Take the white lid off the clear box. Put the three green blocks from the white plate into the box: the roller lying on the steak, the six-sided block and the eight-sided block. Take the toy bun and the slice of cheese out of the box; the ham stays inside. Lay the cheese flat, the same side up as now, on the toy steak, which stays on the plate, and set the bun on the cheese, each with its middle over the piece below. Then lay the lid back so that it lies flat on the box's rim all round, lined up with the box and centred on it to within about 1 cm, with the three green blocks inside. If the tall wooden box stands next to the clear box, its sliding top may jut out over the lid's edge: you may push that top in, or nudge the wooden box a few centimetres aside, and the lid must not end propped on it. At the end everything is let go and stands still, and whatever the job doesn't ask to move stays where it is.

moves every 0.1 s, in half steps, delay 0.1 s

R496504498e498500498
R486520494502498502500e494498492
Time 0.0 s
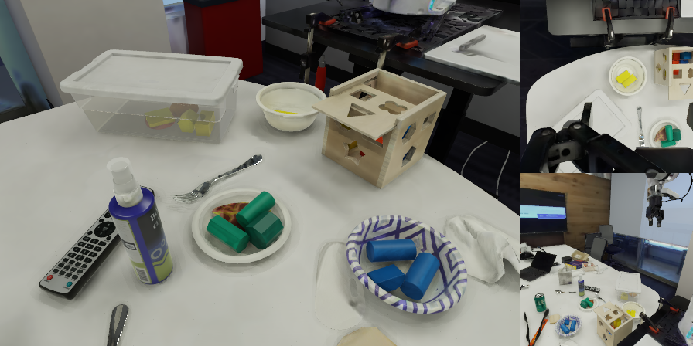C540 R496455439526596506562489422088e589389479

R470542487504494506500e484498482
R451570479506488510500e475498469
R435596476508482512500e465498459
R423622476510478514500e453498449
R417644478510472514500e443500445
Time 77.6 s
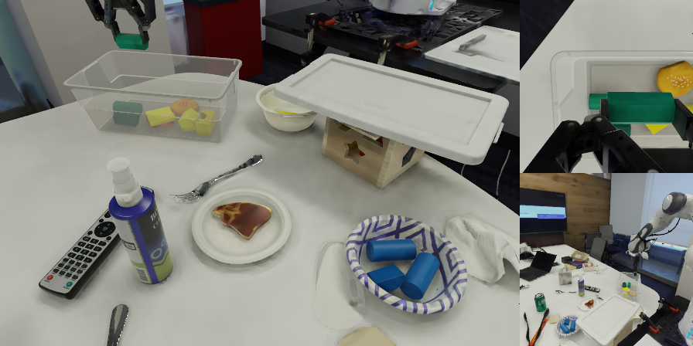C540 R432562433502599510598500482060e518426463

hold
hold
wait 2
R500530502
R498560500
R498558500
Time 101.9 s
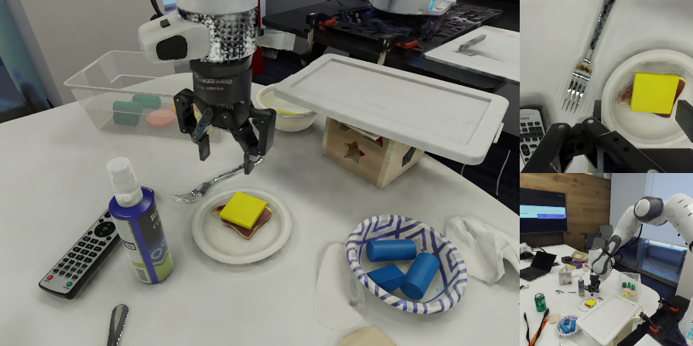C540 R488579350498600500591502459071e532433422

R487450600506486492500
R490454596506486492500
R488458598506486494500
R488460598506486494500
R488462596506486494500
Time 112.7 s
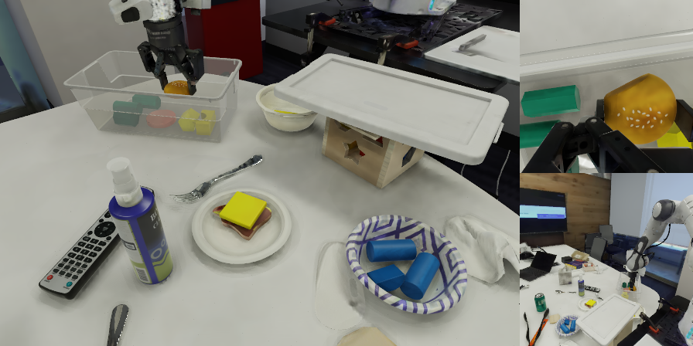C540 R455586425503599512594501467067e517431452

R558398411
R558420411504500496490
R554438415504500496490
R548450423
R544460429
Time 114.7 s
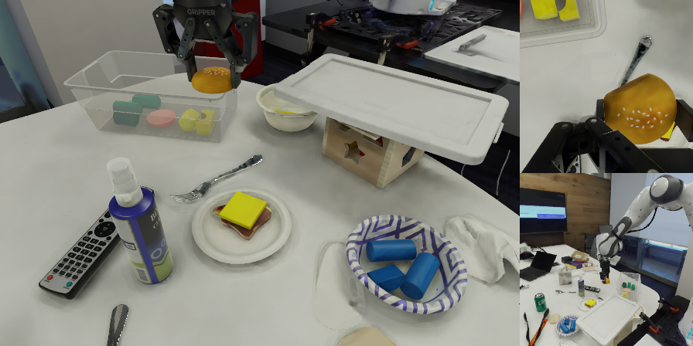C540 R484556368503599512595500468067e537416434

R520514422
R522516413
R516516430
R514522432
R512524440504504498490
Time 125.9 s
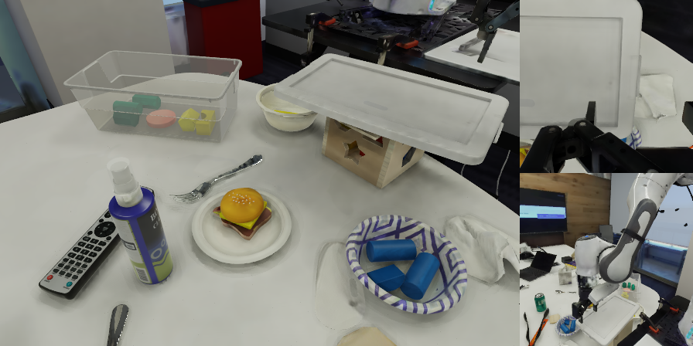C540 R582545352500600500579500439081e577397434

R500494506
R498498504
hold
hold
hold
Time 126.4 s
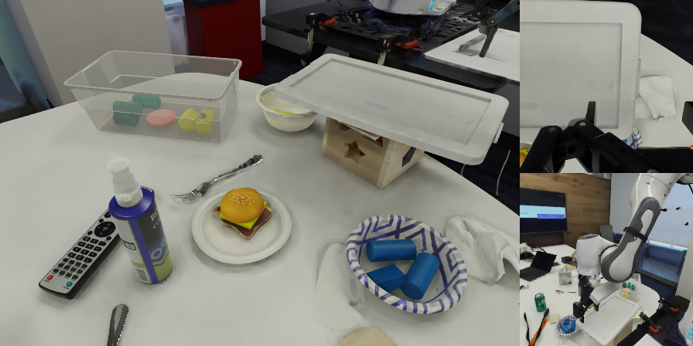C540 R583544354500600500579500438081e578396436

hold
hold
hold
hold
R502528498500502498460
R500554498500502498460
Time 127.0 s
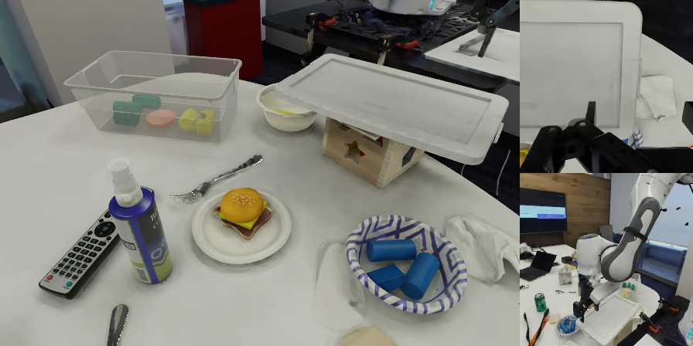C540 R583544354500600500579500438079e577397435

R500574498500502498461
R498584492498500500471
R500570488498500500481
R502560484496498500491
R505550480
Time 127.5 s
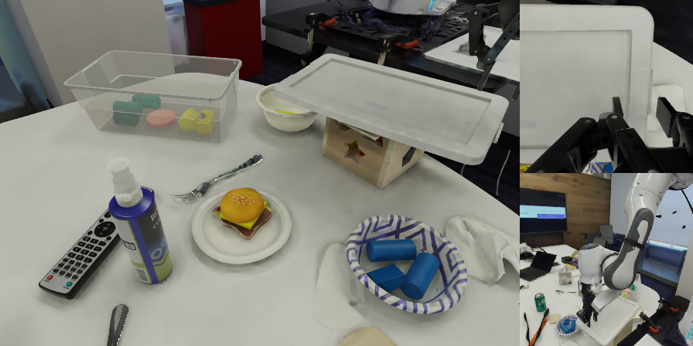C540 R582554356501600502578501437038e574400429

R503540478
R503538480
R501536480
R500532482
R500530482
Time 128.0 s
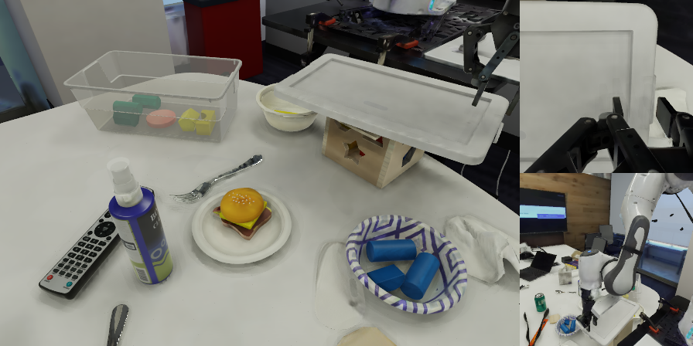C540 R583559356501600502578500437038e573403425

R500530482
R500528482
R500528484
R500526484
R498524484
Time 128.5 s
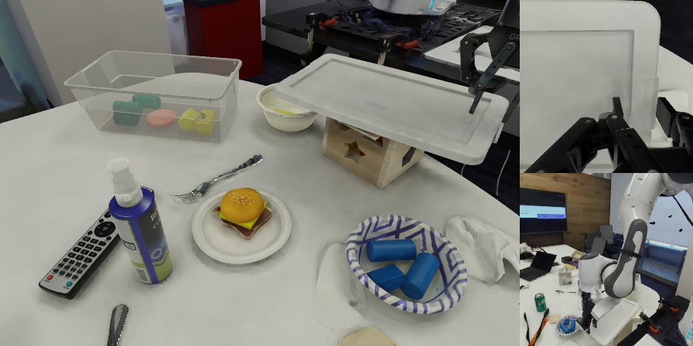C540 R583562356501600502578500437038e572405423

R498520484
R498518484
R500514484
R500514484
R500514484
R500514486
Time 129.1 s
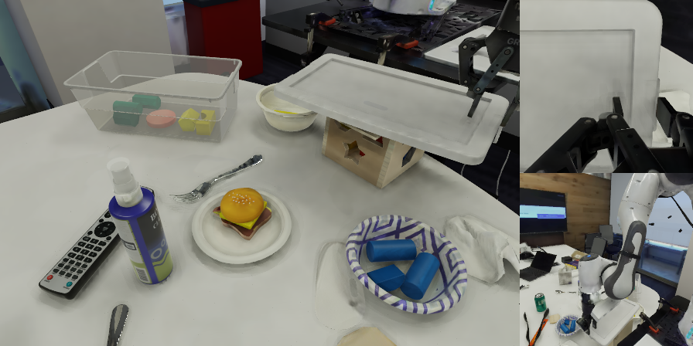C540 R583563355501600501578500437038e572406421

R500512488
R500510492
R500504496
hold
hold
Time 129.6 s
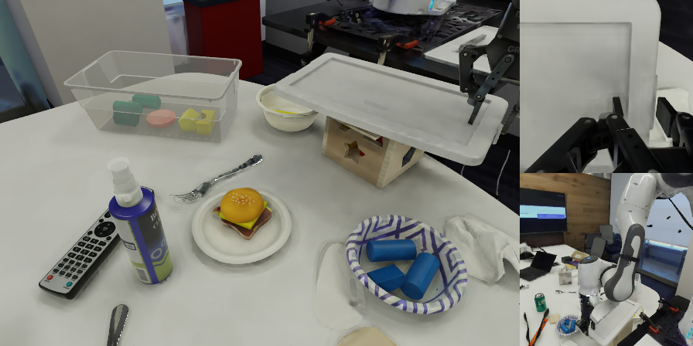C540 R583565354500600500578500438038e573407420

hold
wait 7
R498496502500502500462
R498496502500502500462
R498496502500500500466
R498496502502500500475
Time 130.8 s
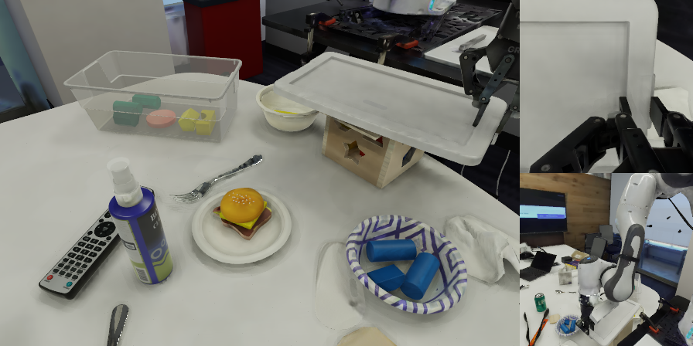C540 R583565353500600500578499438025e573407420

R498496502502500500476
R498496502502500500477
R498496502502500500478
R498496502
R500496502
R500496502
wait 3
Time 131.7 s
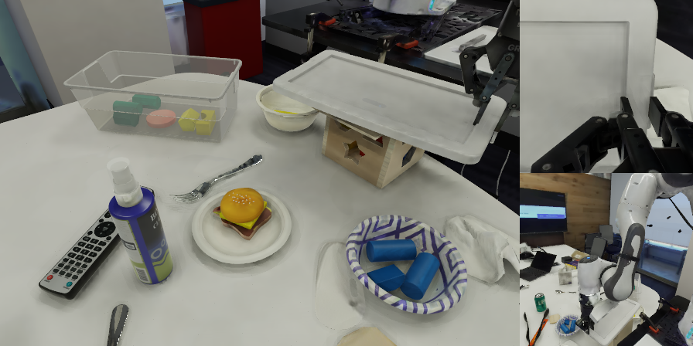C540 R583564354500600500578500437023e573407420

hold
hold
hold
hold
R498496500
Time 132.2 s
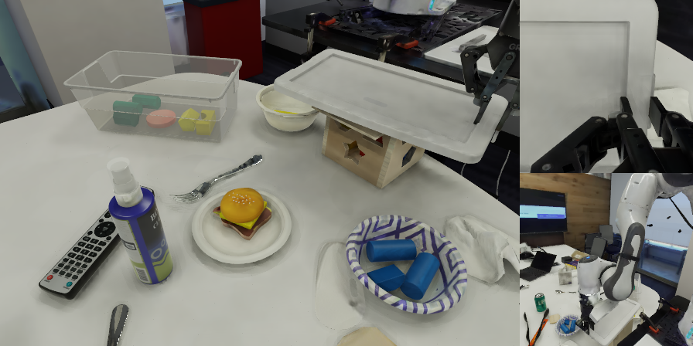C540 R583564354500600501578500437023e573407420

R500490500
R500478500
R500468500
R494456504
R488450510
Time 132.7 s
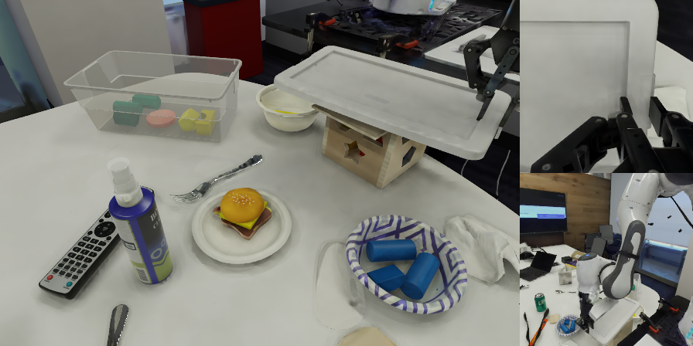C540 R583561353501600501578500437024e572405422

R463454527498494502490
R443460543498492502490
R449474541500492502490
R443482547500492502490
R439488548500490500490
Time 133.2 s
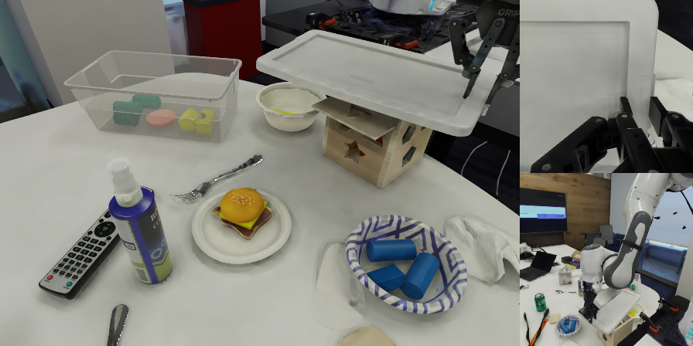C540 R576555356500600500580500440024e572401429

R435490552500490500490
R425492554498488500490
R423494554498488502490
R425494550496488502490
R427496548496488500490
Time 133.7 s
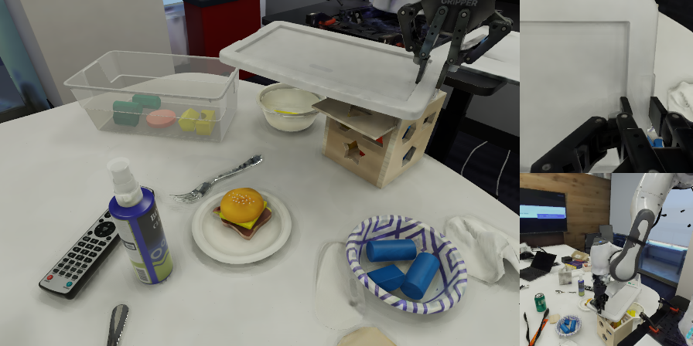C540 R561553366500600503584501446024e568398435

R425498546494488500490
R423500544494488502490
R423502544492488502490
R421502544492488502490
R421502544492488502490
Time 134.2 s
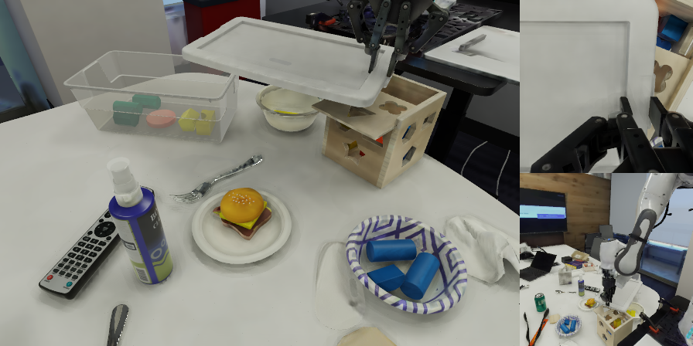C540 R548554375501600504587501452024e565397440

R419504544494488504490
R419504542494488504490
R419506540494488504490
R417506540492486504490
R415508542492486504490
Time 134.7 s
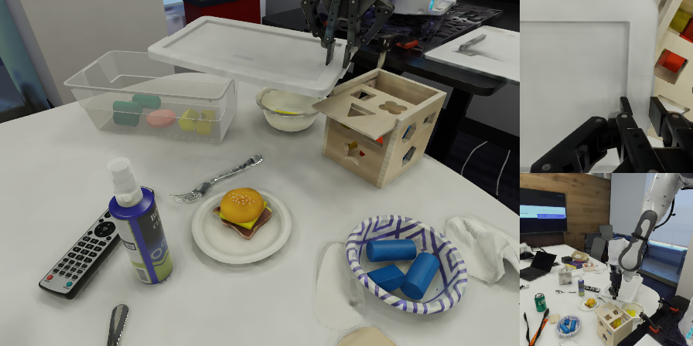C540 R533554384501600504591501458024e561397444

R417510540494486504490
R417514540494486504490
R415516536494486504490
R413518534494486504490
R409522532494486504490
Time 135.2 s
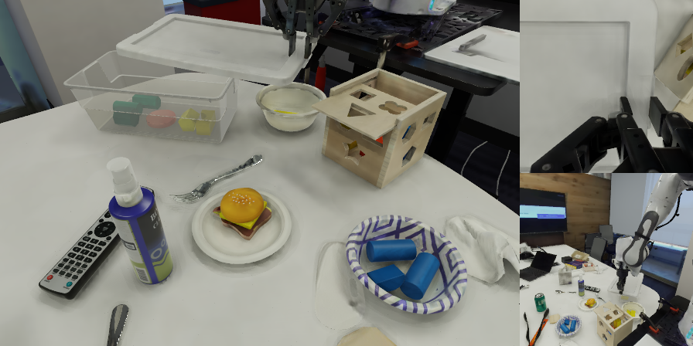C540 R516554395500600503594501465024e556397448

R407524532494484504490
R407526530494484504490
R407528532494486504490
R411528530494486504490
R419528526496488504490
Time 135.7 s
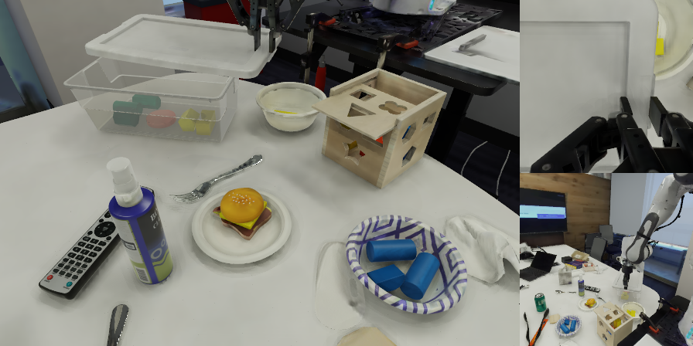C540 R501555404500600503596501472024e550399452

R430526518496488504490
R440524512496490504490
R450522509496492504490
R456522507498492504490
R462520505498494504490
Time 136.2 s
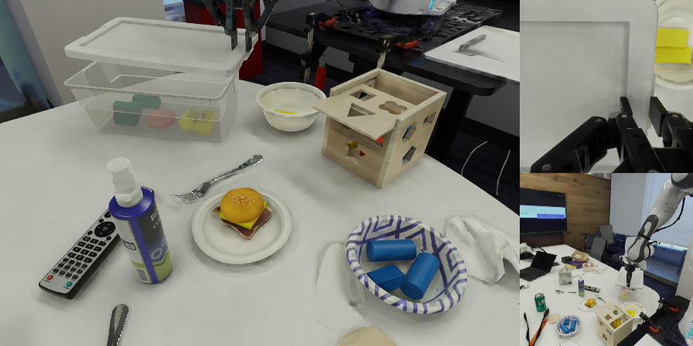C540 R491557410500600502597500477024e545401454

R466520503498494504490
R468518503498494504490
R468518505498494504490
R468518505498494504490
R472518503498496504490
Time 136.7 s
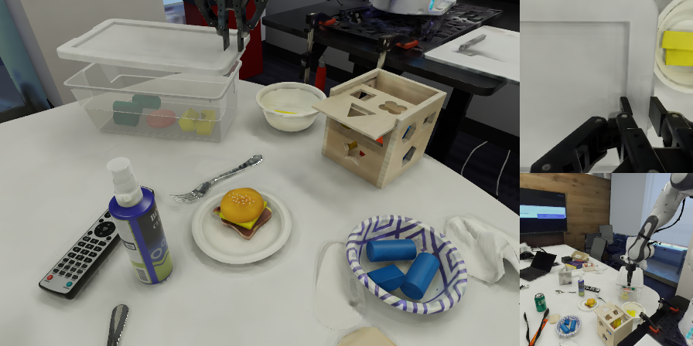C540 R488558411500600501598501479024e543402455

R476518501
R482516498
R484516496
R484514496
R484514496
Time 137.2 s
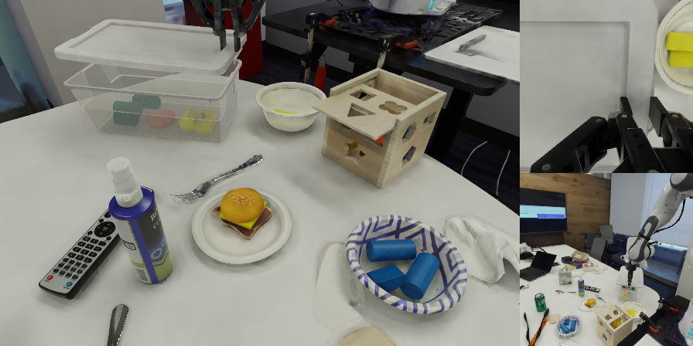C540 R486558412500600501598501480024e542403455

R486514496
R490512496
R494508494
R498502494
R500498496
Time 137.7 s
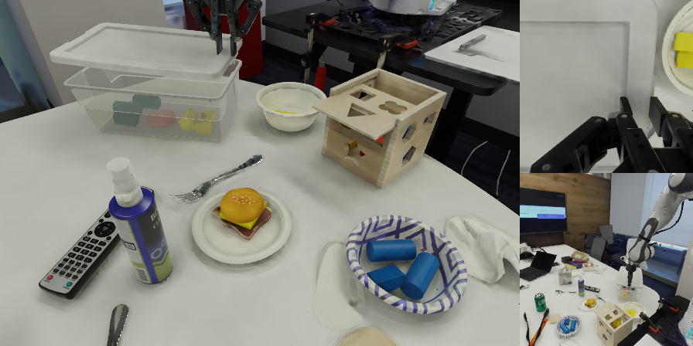C540 R484560412498600500598502481024e540405455

R502496498
R502496498
R504496498
R502496500
R502496502
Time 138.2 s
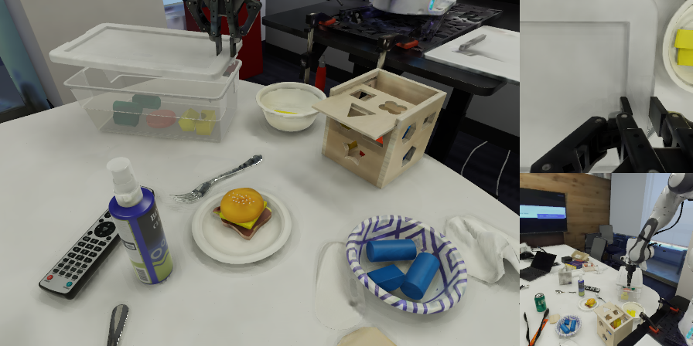C540 R484560411498600500598502480024e540405455

R502496504
R500496504
R502496502
R502496502
R502496502
R502512502502498496490
R504526504502496494490
R506532504502496492490
R504540502502496492490
R502542500502496492490
R498542500502496494490
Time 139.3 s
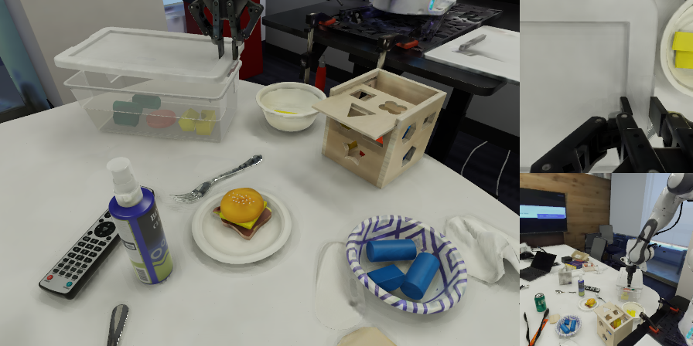C540 R485562412500600501598501480024e538406455

R496536498
R494534496
R494534494
R494530494
R494530494
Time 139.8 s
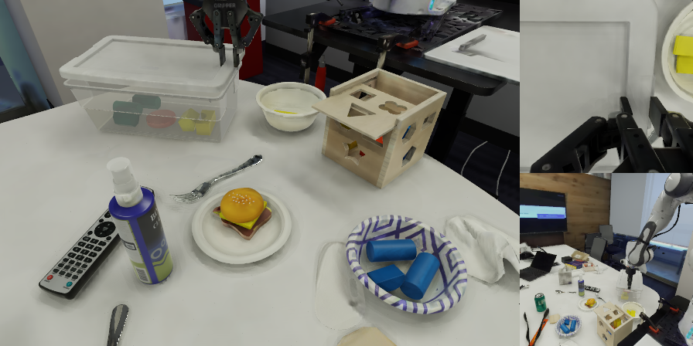C540 R486566412501600502598499481024e536408453

R494530494
R494526494
R494522494
R496518494
R496516494
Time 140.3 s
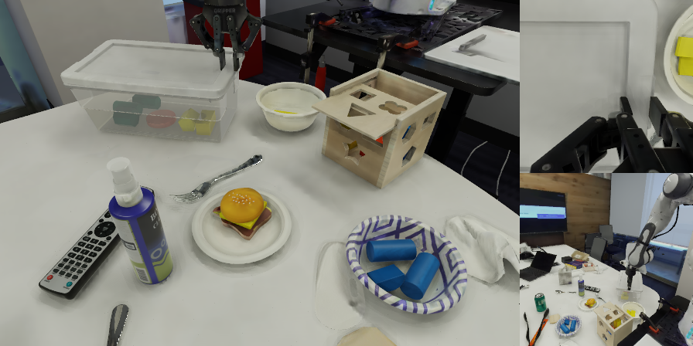C540 R485568412501600502598499482024e534410453

R496516494
R498512496
R498508498
hold
hold
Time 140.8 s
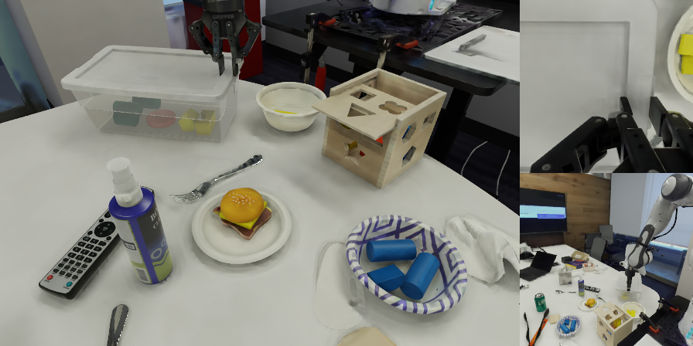C540 R485570412502600501598498482024e533411452

hold
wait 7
R502498500500500500519
R502498500500500500519
R502498500500500500519
R502498500500500500510
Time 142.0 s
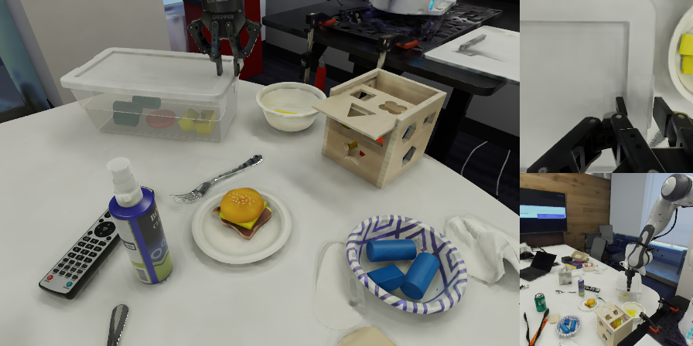C540 R485570412502600501598498482036e533411452

hold
hold
hold
hold
hold
